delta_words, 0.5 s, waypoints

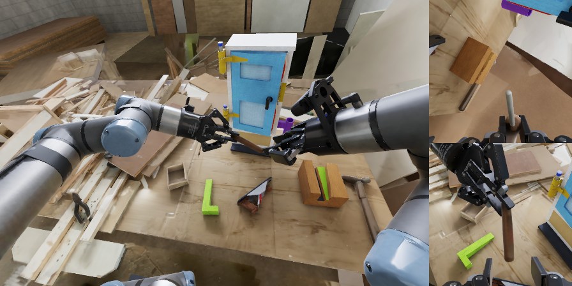R 111 346 292, -52 71 48, 68 0 73, 45. L 18 388 372, 90 43 0, 38 -81 45, 18. Camera 734, -8 74 67, 99 10 0

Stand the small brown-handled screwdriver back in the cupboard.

R left 33 down 48 away 30 tipaway 1 tipleft 1 close 1 L near 1 tipaway 0 close 18
